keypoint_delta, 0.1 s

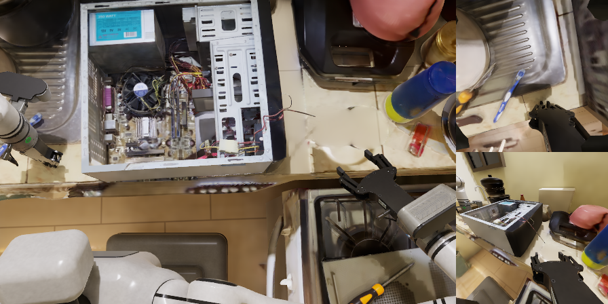R 257 777 113, -44 57 69, 86 3 52, 62. L -404 917 139, -4 98 -19, 97 0 -24, 15. Camera 928, 1 98 18, 100 -1 0

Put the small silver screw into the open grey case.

L500500500495501501504501499
